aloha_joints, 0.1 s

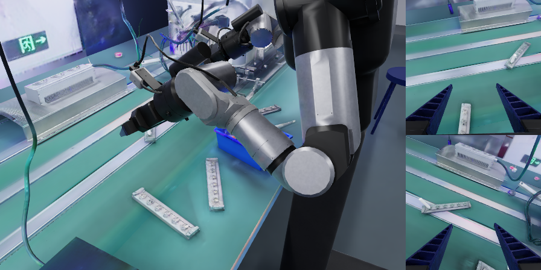R joints -10 -20 18 -129 -3 69 -85, 454 -140 192, 82 19 -54, 35 -92 20, 83. L joints 10 24 3 -140 20 65 85, 389 255 187, 80 -11 -59, -17 -98 -4, 90. Camera -112 823 614, 41 -75 -52, -88 -48 0
[0.180, 0.424, 0.049, -2.439, 0.358, 1.142, 1.486, 0.87, -0.173, -0.346, 0.316, -2.257, -0.053, 1.198, -1.481, 0.80]

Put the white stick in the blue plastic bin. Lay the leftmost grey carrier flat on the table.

[0.156, 0.476, 0.067, -2.438, 0.411, 1.245, 1.469, 0.81, -0.283, -0.346, 0.377, -2.193, -0.077, 1.288, -1.491, 0.72]
